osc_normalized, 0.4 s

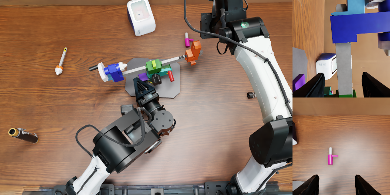R 511 -170 226, 64 1 -77, 1 -100 0, 42. L 358 68 109, 87 49 -1, 1 0 100, 43. Camera 49 44 896, 31 -1 -95, -2 -100 0

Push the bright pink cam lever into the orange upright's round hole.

[0.000, 0.000, 0.000, 0.000, 0.000, 0.000, 0.14, 0.097, 0.066, -0.013, -0.032, 0.005, 0.003, 0.14]
